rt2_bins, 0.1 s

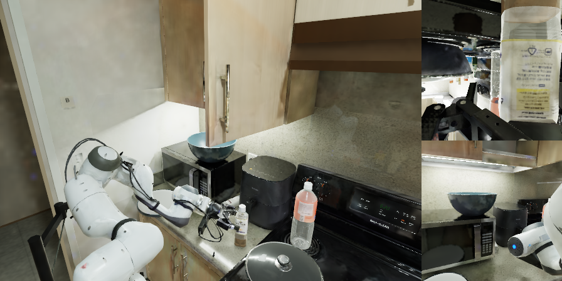R 543 -51 132, 39 -87 -29, 91 41 -2, 88. Camera -232 -530 858, 71 61 -33, 65 -76 0

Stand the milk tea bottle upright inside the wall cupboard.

0 128 128 126 128 128 128 1
